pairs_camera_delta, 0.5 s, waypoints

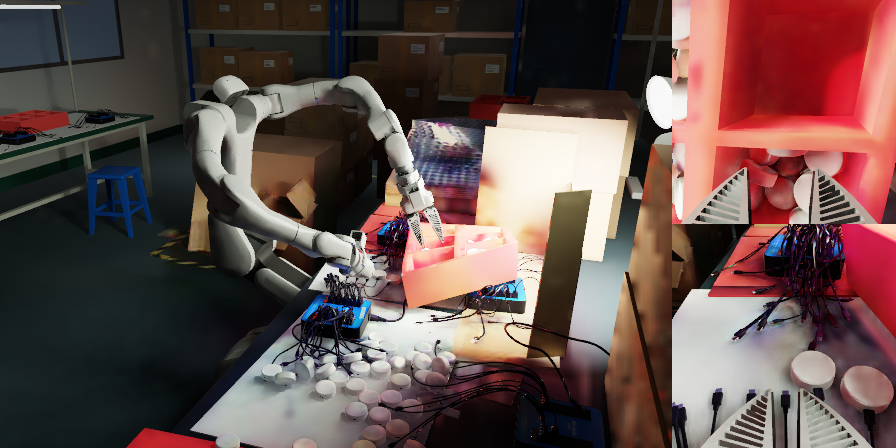R 97 163 1926, 25 27 93, 95 10 -29, 20. L 302 55 1871, 37 89 26, -93 35 12, 52. Camera 845, 0 -94 -34

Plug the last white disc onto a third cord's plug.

R: position x=+0 y=+0 z=+0 rotation rx=+0.0 ry=+0.0 rz=+0.0 grip=+1 | L: position x=+15 y=+50 z=+4 rotation rx=+1.4 ry=-1.2 rz=+0.5 grip=+1
